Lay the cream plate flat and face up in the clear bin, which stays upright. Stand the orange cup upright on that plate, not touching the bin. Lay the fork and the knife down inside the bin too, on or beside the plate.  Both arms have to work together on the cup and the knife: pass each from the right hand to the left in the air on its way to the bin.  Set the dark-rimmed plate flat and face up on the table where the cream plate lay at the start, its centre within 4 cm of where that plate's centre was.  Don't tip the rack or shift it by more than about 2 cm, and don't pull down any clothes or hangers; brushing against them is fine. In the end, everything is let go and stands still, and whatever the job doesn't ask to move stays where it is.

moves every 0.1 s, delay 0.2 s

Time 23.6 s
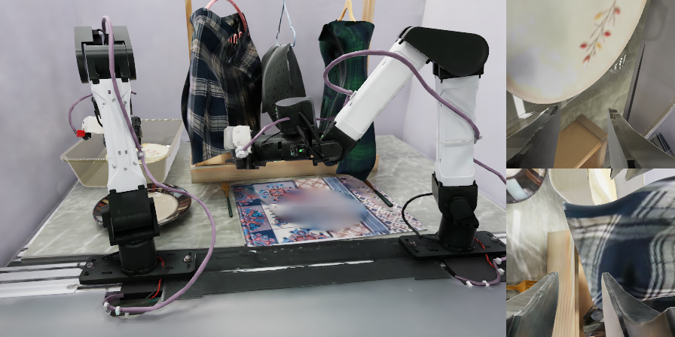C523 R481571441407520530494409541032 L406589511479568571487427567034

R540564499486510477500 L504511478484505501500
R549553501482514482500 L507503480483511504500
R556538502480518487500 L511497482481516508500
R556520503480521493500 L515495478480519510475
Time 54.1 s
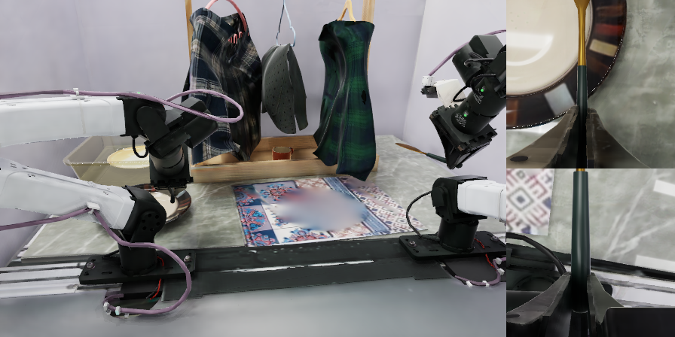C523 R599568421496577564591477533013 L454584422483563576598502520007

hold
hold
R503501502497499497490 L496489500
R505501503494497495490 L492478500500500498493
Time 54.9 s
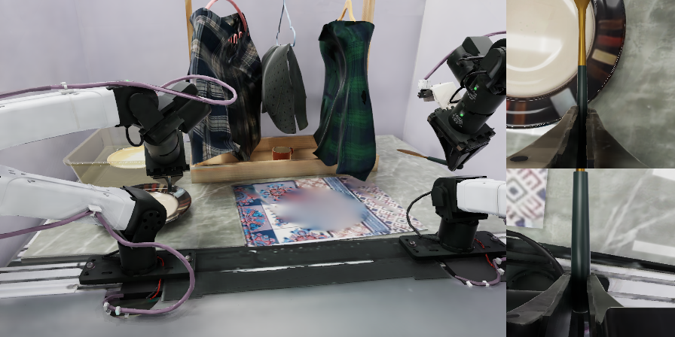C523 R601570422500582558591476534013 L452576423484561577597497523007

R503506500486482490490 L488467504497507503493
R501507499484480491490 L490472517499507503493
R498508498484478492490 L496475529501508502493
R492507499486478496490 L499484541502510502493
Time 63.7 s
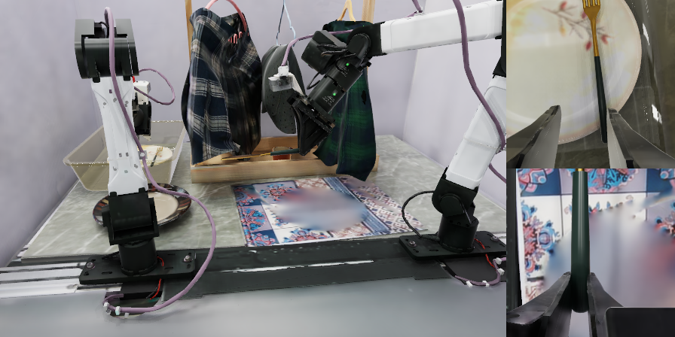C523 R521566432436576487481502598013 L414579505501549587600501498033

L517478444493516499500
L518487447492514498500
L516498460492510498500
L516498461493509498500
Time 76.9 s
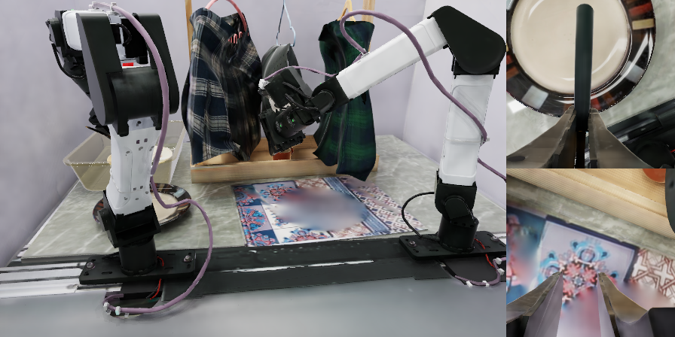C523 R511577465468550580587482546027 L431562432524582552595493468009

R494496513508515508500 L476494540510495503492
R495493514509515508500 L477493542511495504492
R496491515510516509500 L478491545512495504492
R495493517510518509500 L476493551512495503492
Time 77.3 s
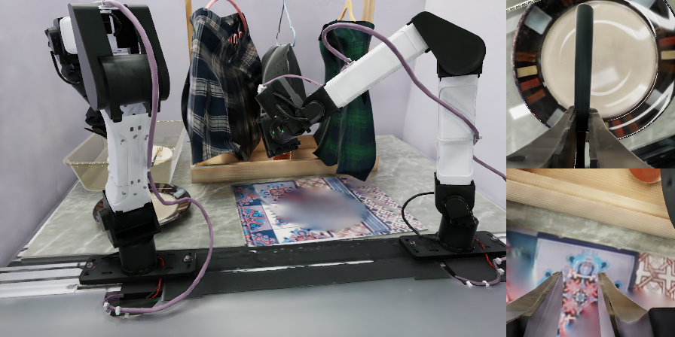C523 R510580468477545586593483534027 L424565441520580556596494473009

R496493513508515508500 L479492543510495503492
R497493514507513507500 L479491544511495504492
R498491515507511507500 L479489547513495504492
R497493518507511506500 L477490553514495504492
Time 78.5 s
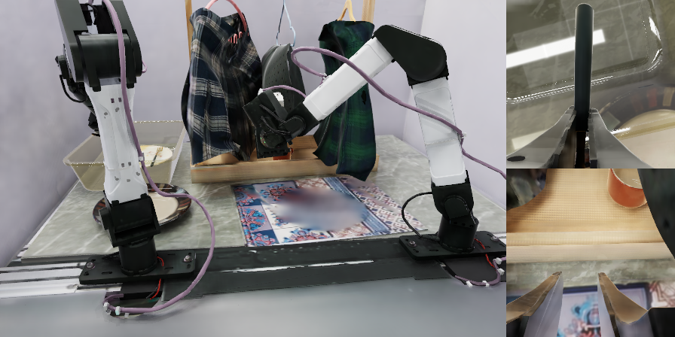C523 R508583479492533594599491511027 L411573472513572568599497485009

R499496516 L481488546514495504492
R498497515 L481488547514495503492
R496497514 L480487549515495503492
R495497516 L478489556516494504492
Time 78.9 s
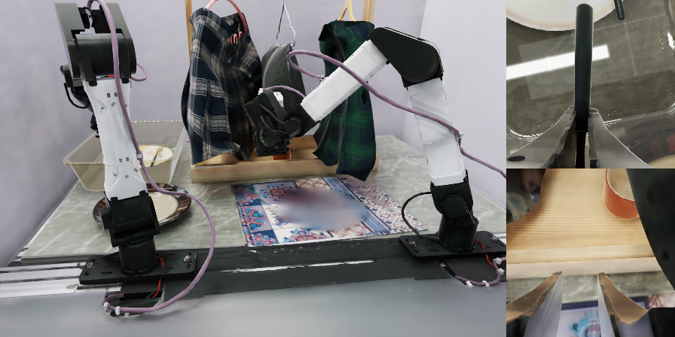C523 R508584483494532595599491509027 L407577482510568572599497489009

R496497513 L481489547514495504492
R497497513 L482489546514495504492
R496497512 L480486549516494504492
R495497513 L478487557518494504492
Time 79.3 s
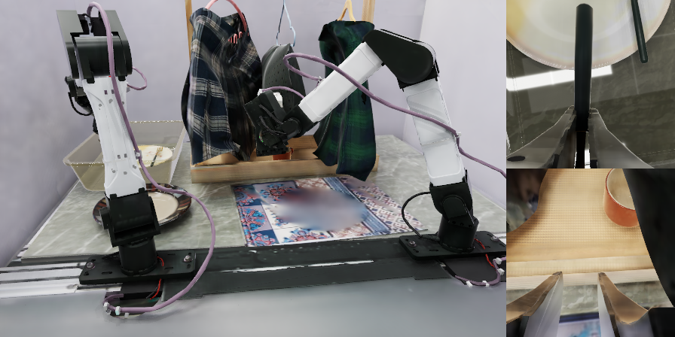C523 R508585486495532595599491509027 L403581493507564576600497494009

R496497512 L481487547515495504492
R496496511 L482489546515494503492
R496496511 L481488548517494504492
R496496511 L479489555519493504492
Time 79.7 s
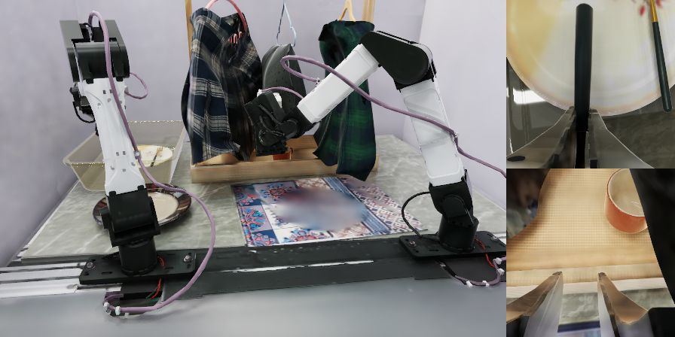C523 R507585488494532595599491509027 L399585503503560580600497498009

R497496510 L483488545516494504492
R497496509 L484492543516494503492
R497496509 L483492543518493504492
R496495509 L482493546520493504492
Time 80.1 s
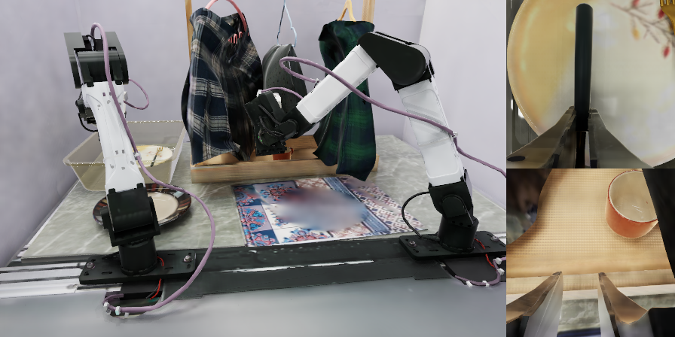C523 R507586490494532595599491509027 L395591513499554584600497503009

R497496508 L484492539517494504492
R497496508 L487491532515495504492
R497495507 L488484528515496504492
R497495507 L489482527515496505492
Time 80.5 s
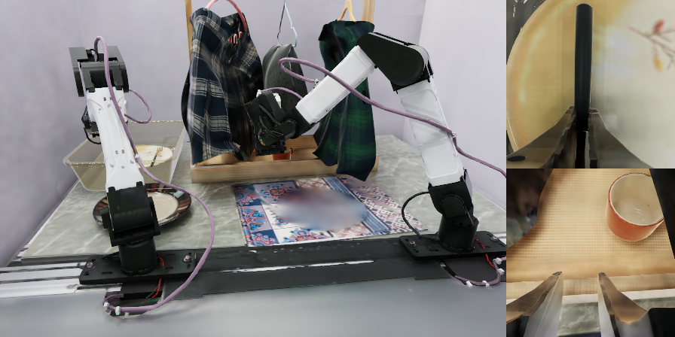C523 R507586491494532595599491509027 L393599520495549587600496508009

R497495507 L490484524514497504492
R497495507 L491485522512497504492
R497495506 L491483520511498504492
R497495506 L491480519511498504492
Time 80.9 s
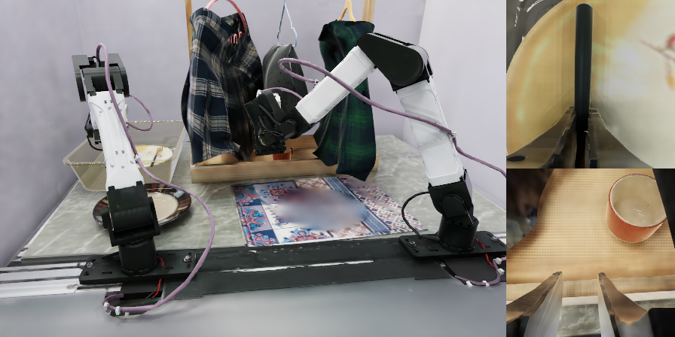C523 R507586491494532595599491509027 L392602524492545589599496511009

R498496505 L492483517510499504492
R499498503 L493486515509499504492
L494489515508499504492
L494488513507499503492
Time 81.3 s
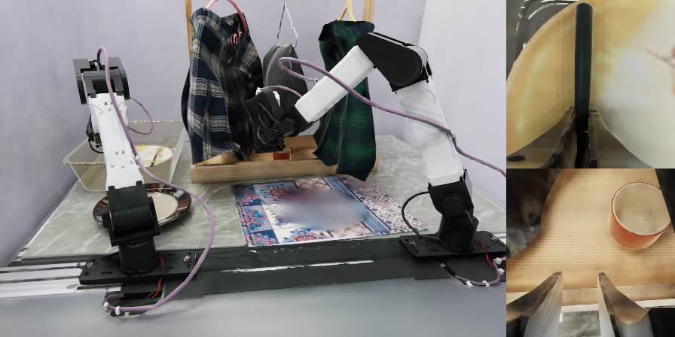C523 R506585492494531595599492509027 L391603526491542590599497511009

L495488512506499503492
L495488510506499503492
L495488510505499503492
L495488510505499503492
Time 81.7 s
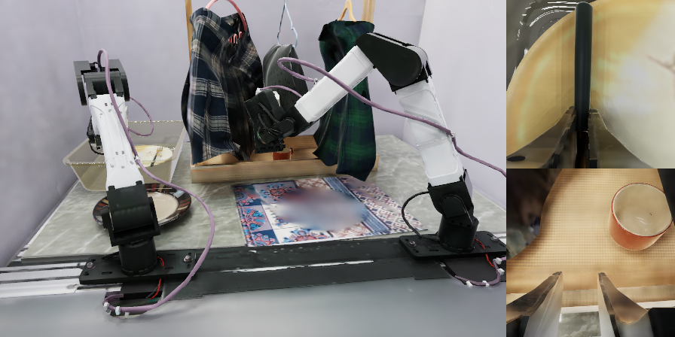C523 R506585493494531595599491510027 L391603527491540591599497511009

L495488509505499503492
L496488508505499502492
L496489506505499502492
L497489505504500502492
L498491504503500501492
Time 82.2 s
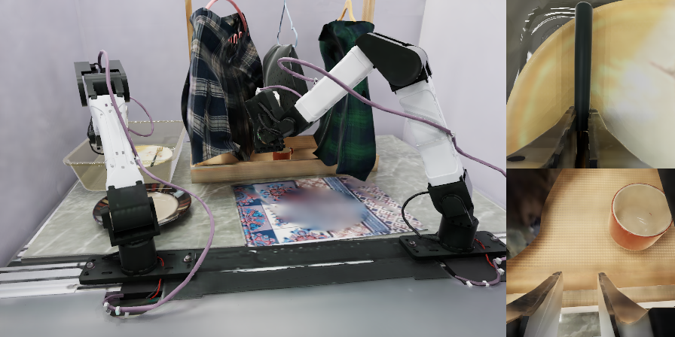C523 R506585493494531595599491510027 L390603528489539591599498512009

L499494503
L500498501
hold
hold
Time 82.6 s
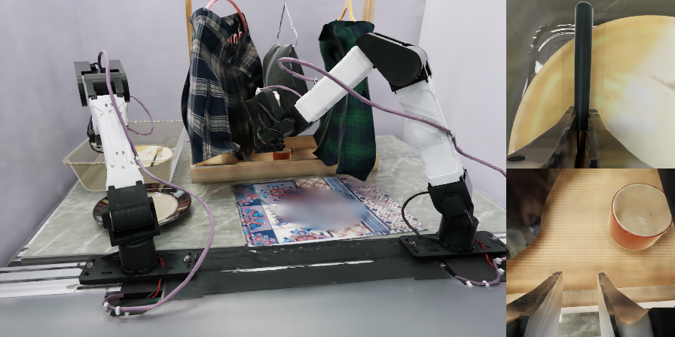C523 R506585493494531595599491510027 L389600529489536593599500512009

hold
R500500502 L500504499
R501500504499500500500 L500506500
R501500506 L500508500500500500520
R503501508498500499500 L500509500500500500520
R504503508497500498500 L500507500500500500518
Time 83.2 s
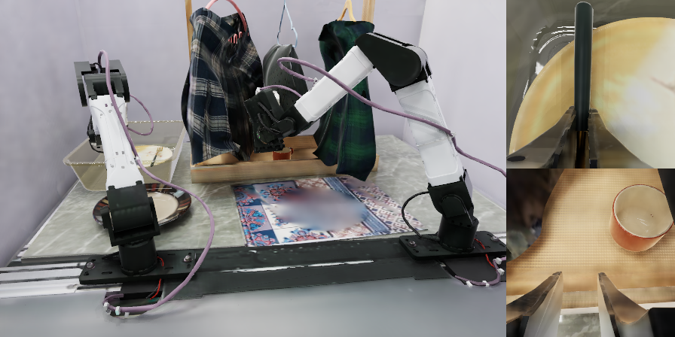C523 R506585493493531595599492510027 L389601529489536593599499512009

R504505508497500498500 L500506499
R504506508496500497500 L500506499
R504507506496500497500 L500506498
R505507506496500497500 L501503497
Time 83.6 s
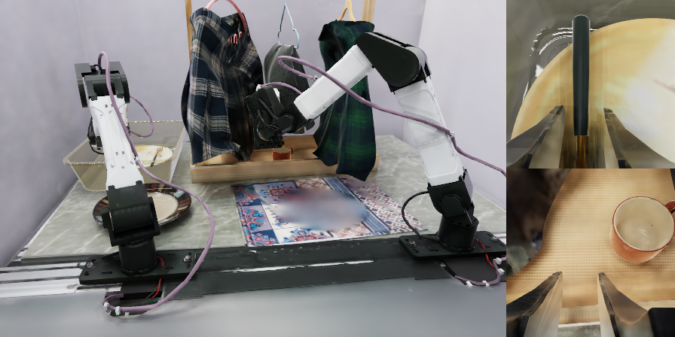C523 R506584496493531595599493509027 L389601530488534593599500512028

R505507506496500497500 L501499497
R505507506496500497500 L501496496
R505506507496500497500 L501493496
R505506506496500497500 L501490495
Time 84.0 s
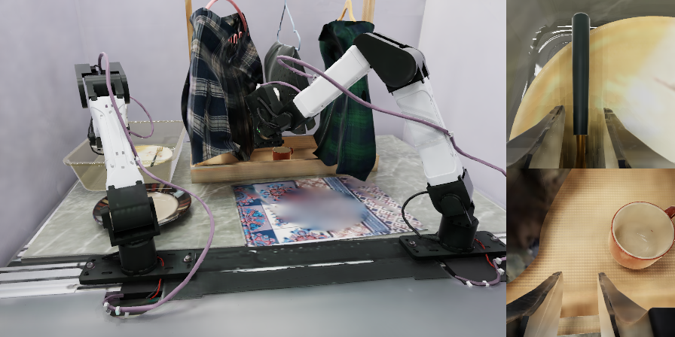C523 R506584498494533594599493509027 L389602530488535593599500512028

R505506506496500497500 L501488494
R505506504497500497500 L501487494
R505507504497499497500 L501485493
R505507505496499497500 L501482493
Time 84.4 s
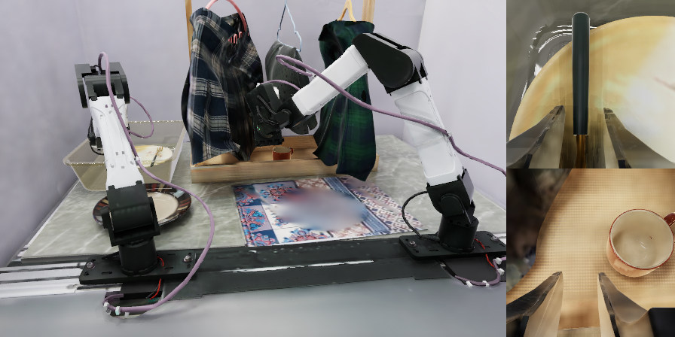C523 R506584501494535594599492509027 L389602530488535593599500512028

R505506506496499497500 L501480493
R505506508496500497500 L501478493
R506506507496500497500 L500476493
R505507506496500497500 L500477493
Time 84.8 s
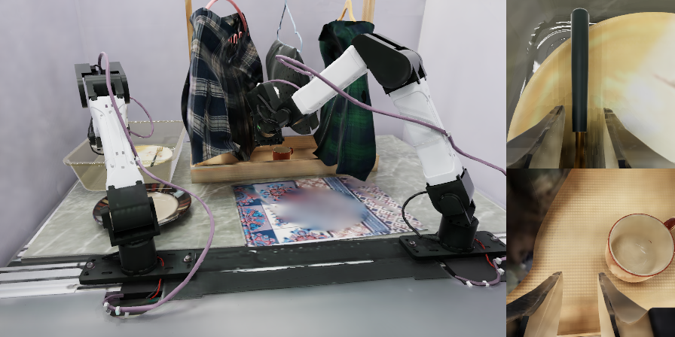C523 R507585503494536593599492509027 L389602529489536593599499512028

R507507506496500496500 L500479492
R507507506496500496500 L501482492
R507507505496500496500 L501483492
R508507506495500497500 L501484492
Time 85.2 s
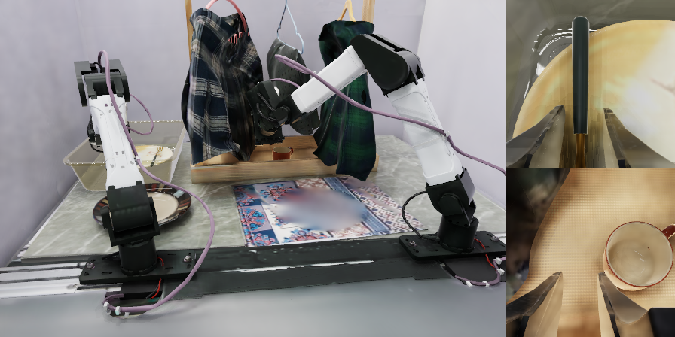C523 R507585505495538592599492509027 L389600529489535593599500512028

R508507506495500497500 L500484492
R507506506495500497500 L501485492
R508507506495500497500 L501485492
R507507506495500497500 L501485494
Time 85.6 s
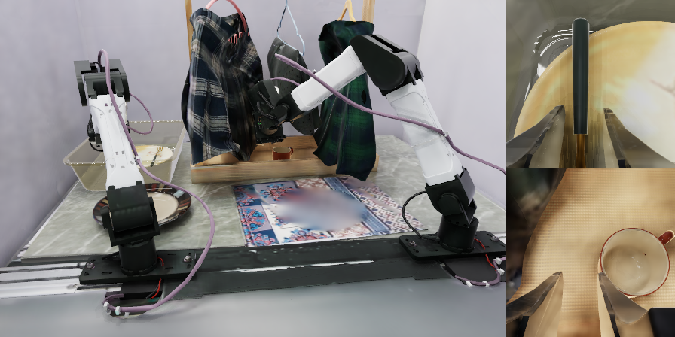C523 R508585508496540592599491509027 L389599529489535593599500512028

R507508505496500497500 L500490496
R507508505495500497500 L500499497
R508508505495499497500 L501507497
R507507505495499497500 L501510497
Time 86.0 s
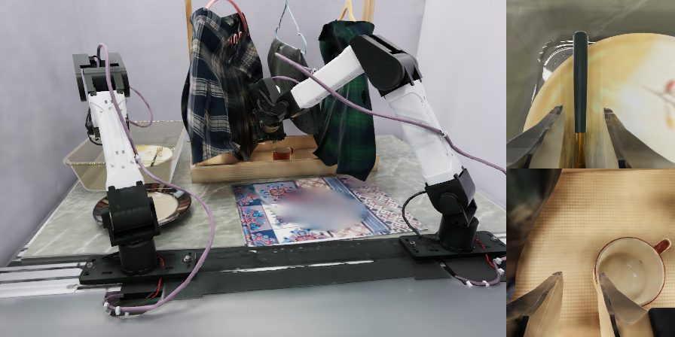C523 R509586510496542591599490509027 L389593528488534593599500512028

R508506505496500497500 L501506499
R507507506496500497500 L500503500
R506507505496500497500 L499503501
R507507505495500497500 L499503501
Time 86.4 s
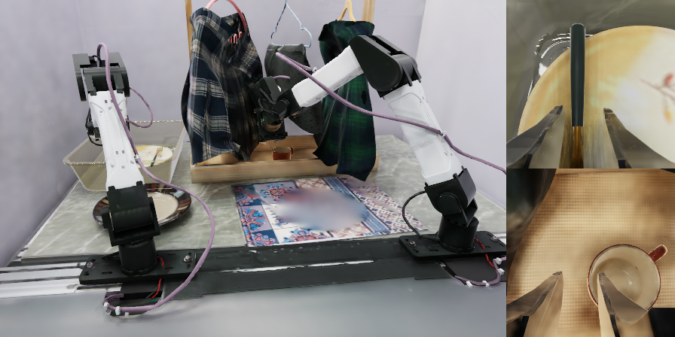C523 R510586513497544590599490509027 L390595528489536593599499512028

R508507505495500496500 L499502501
R508507505495499497500 L499502501
R508508504496499497500 L499502501
R507510504496499497500 L499502501
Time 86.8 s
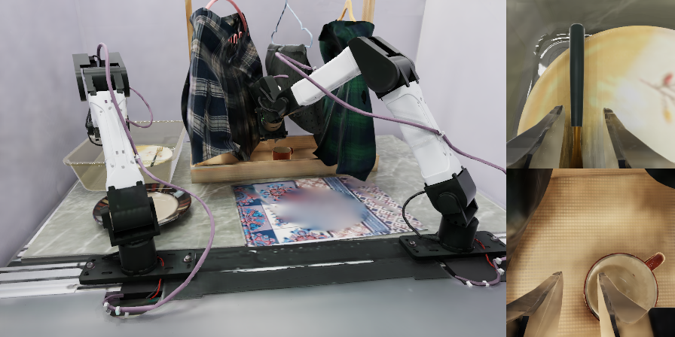C523 R511587515497546589599489509027 L390595528489536593599499512028

R506509504497500497500 L499502501
R505509504497500497500 L499502501
R505508503498499498500 L499502501
R505506502498499498500 L499502501
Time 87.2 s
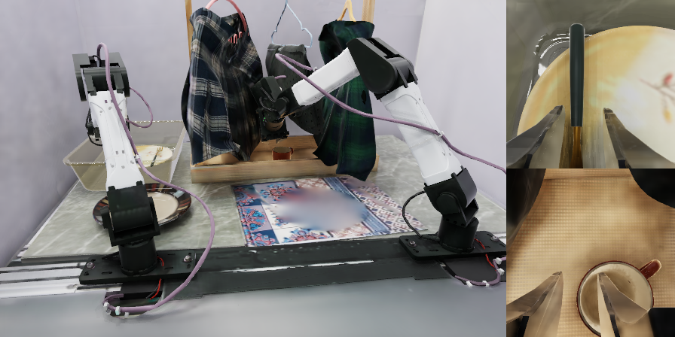C523 R512588517498547588599489509027 L390595528489536593599499512028

R505505501 L499502501
R504504500 L499502501
R503504499 L499502501
R503504499
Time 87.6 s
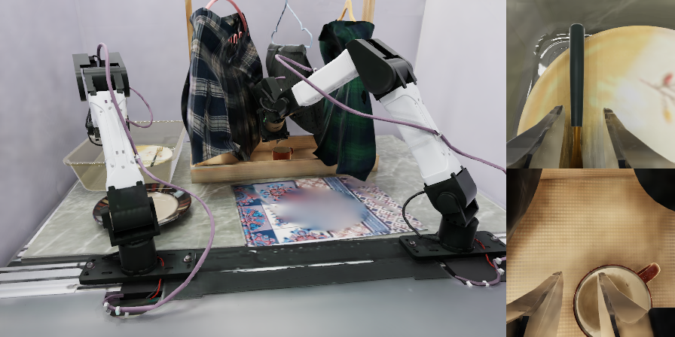C523 R512589518498548588599488509027 L390595528489536593599499512028

R503504499
R503504499 L499498501
R503504499 L499497501
R503504499 L499497501
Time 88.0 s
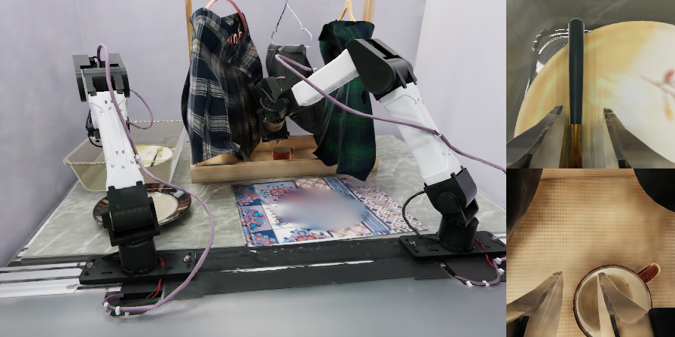C523 R512589518497548588599488510027 L390596527489536592599499512028

R502503498 L499497501
R501503498 L499497501
R501503498 L499497501
R501503498 L499497501
R501503498 L499497501
R501503498 L499497501
R501502499 L499498501
L499498501
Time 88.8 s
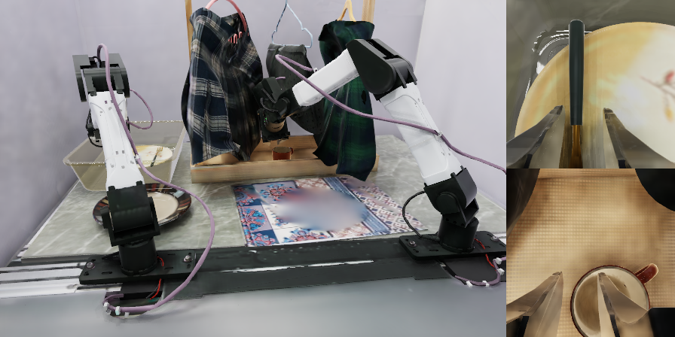C523 R513590518498549587599487510027 L390596528489536593599499512028

hold
hold
hold
hold
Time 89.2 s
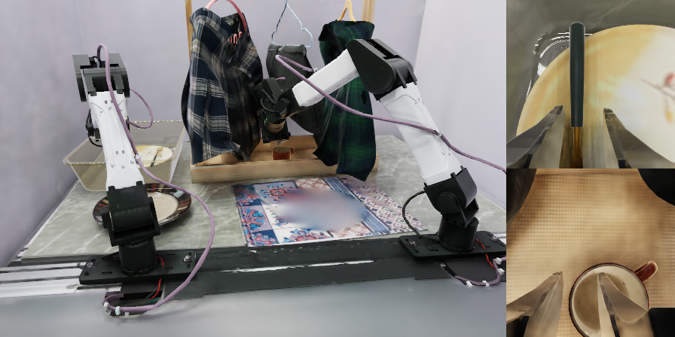C523 R513590518498549587599487510027 L390595528489536593599499512028

hold
R500504500
R499507500
R499513500
R498516501
R498516501
R497513503502500502500
R496507504503500503500
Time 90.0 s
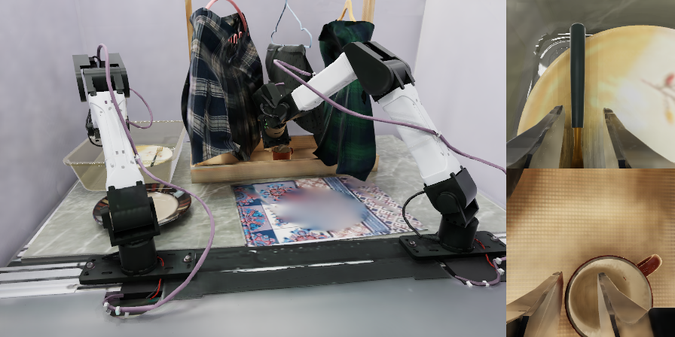C523 R514595517499551586598485510027 L390595528489536593599499512028

R495502505503500503500
R495498504503500503500
R496497503503500503500
R497497503502500502474
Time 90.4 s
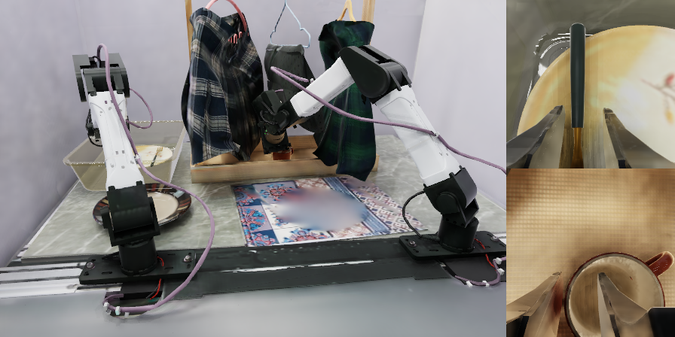C523 R514599517499551586598485510027 L390595528489536593599499512028

R497498502502500502474
R497498502502500502484
R498497502502501502488
R498497502502501501488
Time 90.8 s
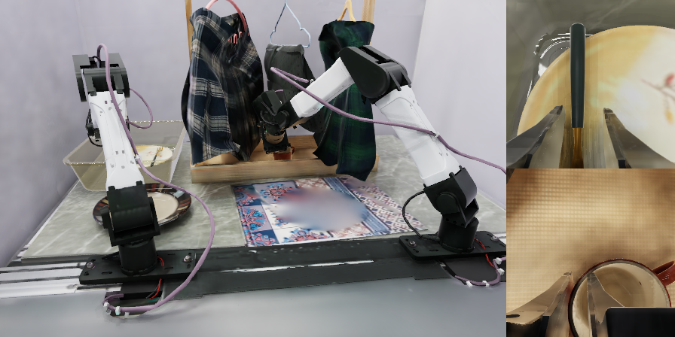C523 R514599517498550586598486510013 L390595528489536593599499512028

R498498501501501501488
R499498501
R499498501
R499496501
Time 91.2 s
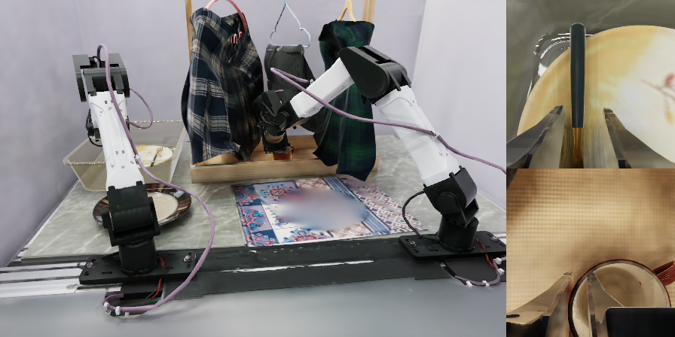C523 R513599517498550587599486510013 L390595528489536593599499512028

R499494501
R499486501
R499478501
R498468500
R497459499
R495449498
R495440497503501502490
R494438495504501503490
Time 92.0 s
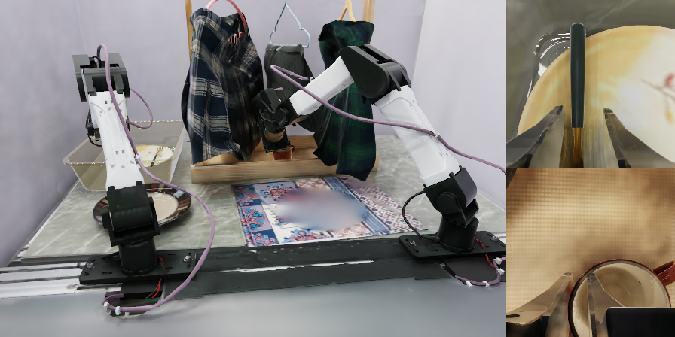C523 R514597517499552586598484510013 L390595528489536593599499512028

R494437495505501503490
R497447496505501503490
R500457498504502503490
R503465498504502502490
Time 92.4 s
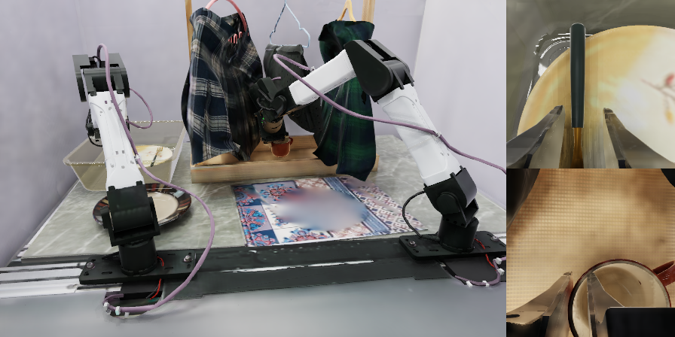C523 R511590516498552585598484511013 L390595528489536593599499512028

R502467499504502502490
R501465500505502503490
R501465501505502503490
R500466501505502503490
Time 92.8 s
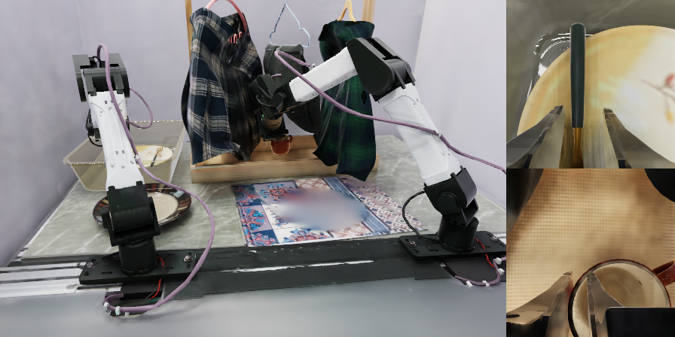C523 R512589516499553585598484512013 L390595528489536593599499512028

R499472502505501503490
R499481502504501503490
R500495501
R499506501
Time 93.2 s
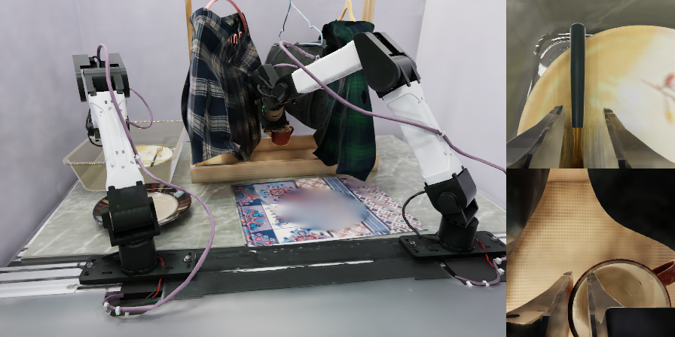C523 R512580516499550587599486510013 L390595528489536593599499512028

R498511500
R498511500
R498511500
R499511500
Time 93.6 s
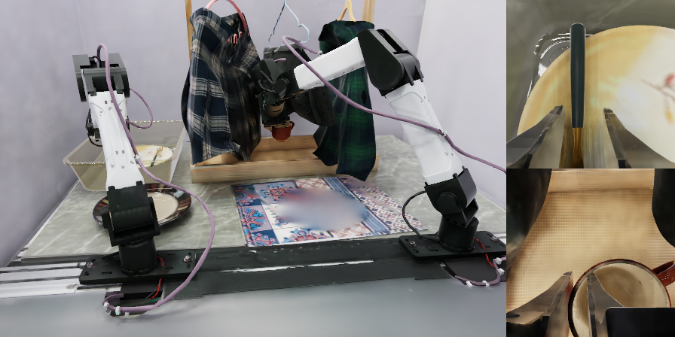C523 R512577516499548588599487509013 L390595528489536593599499512028

R499511500
R499511500
R500511499
R500511499497500498490
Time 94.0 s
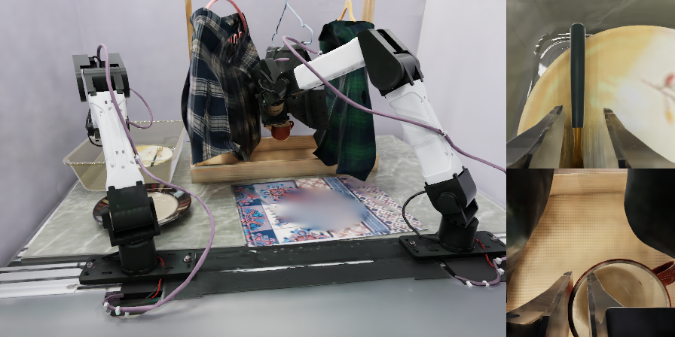C523 R512577516498547588599488509013 L390595528489536593599499512028

R500508499
R500504499
hold
R500497499
